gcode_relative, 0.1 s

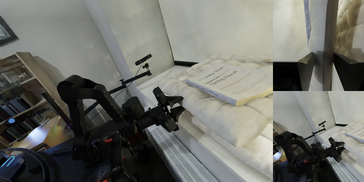R 466 -52 138, 100 -6 7, 7 0 -100, 30. Camera 322 -384 411, -1 91 -42, 91 -17 -38

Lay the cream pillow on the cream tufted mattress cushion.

G91 G1 X0.2 Y-2.2 Z-1.3 A0.0 B0.2 C-0.3 S0.0
